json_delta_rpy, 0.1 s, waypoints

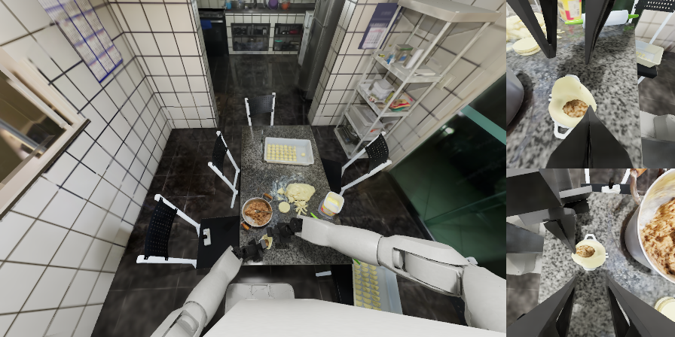R 391 -72 86, -4 43 -90, 100 10 0, 45. L 347 -20 27, 26 -80 -54, -95 -31 1, 0. Base. Camera 159 61 1050, 59 0 -80, 0 -100 1

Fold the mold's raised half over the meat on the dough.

{"right": {"position": {"x": 0.0, "y": 0.1, "z": 0.1}, "rotation": {"roll": 0.0, "pitch": 0.1, "yaw": -0.2}, "grip": 0.51}, "left": {"position": {"x": 5.7, "y": 0.7, "z": -0.6}, "rotation": {"roll": -0.2, "pitch": -0.2, "yaw": -0.3}}, "base": {"forward": -0.6, "left": 0.0, "turn_left": 0.0}}
